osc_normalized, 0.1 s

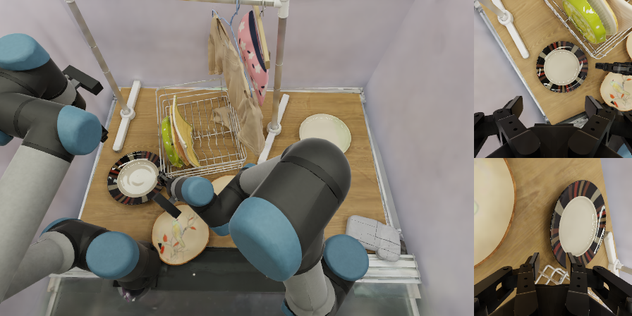R 246 222 87, 36 51 -78, 45 64 63, 38. L 300 376 358, 8 5 -100, -50 -86 -9, 85. Camera -118 -35 981, 47 2 -88, 1 -100 -1

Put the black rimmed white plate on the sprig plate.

[0.001, 0.006, -0.002, 0.002, -0.004, 0.008, 0.11, 0.000, 0.000, 0.000, 0.000, 0.000, 0.000, -1.00]
